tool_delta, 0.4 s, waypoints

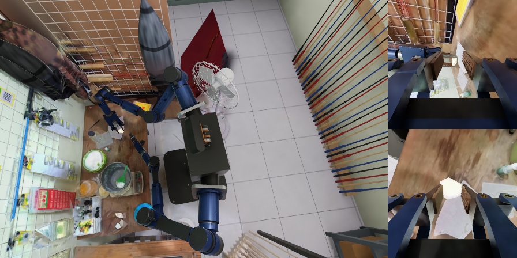R -551 1432 513, 13 95 -30, -86 -4 -51, 30. L -444 1396 453, -58 29 76, 21 96 -20, 35. Camera 1516, 0 94 34, 100 0 0

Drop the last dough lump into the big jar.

R545462494504510492501 L500501507500500500499
